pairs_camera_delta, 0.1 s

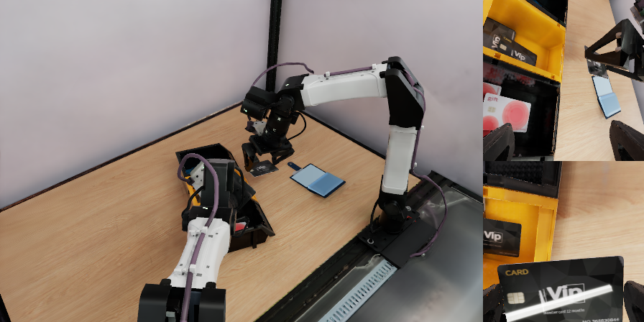R 56 8 1043, -24 68 69, 86 -19 48, 85. L -25 78 865, 12 -10 99, 69 -71 -16, 68. Camera 796, 0 -77 -64

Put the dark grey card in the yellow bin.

R: position x=-26 y=+0 z=-6 rotation rx=-0.1 ry=+3.1 rz=+2.6 grip=-4 | L: position x=-18 y=-13 z=-37 rotation rx=+5.6 ry=-3.2 rz=+2.4 grip=+12
